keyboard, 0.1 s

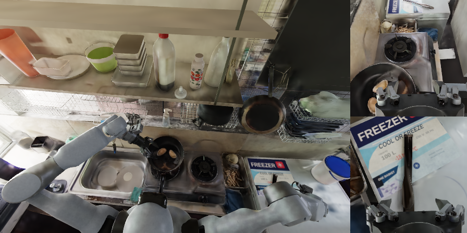R 694 1024 248, 20 94 29, 85 -2 -52, 90. L -88 768 429, 59 80 -2, -5 1 -100, 70. Camera 1383, 2 73 68, 100 -2 0

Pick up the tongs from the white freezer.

R> f9 w3 L> x1
